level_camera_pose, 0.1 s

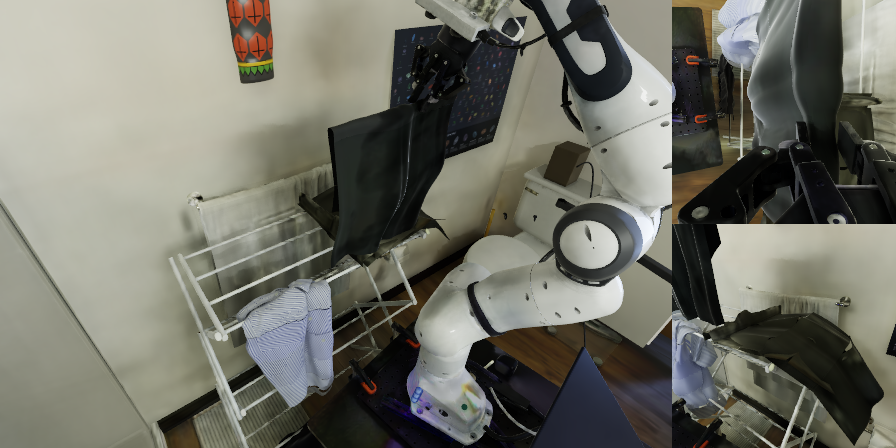R 172 235 741, -42 90 7, -57 -33 76, 25. Camera 964, 0 60 80, 100 0 0
R543559435458590507443467576025

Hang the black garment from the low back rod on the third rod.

R533551433458590508444467576000
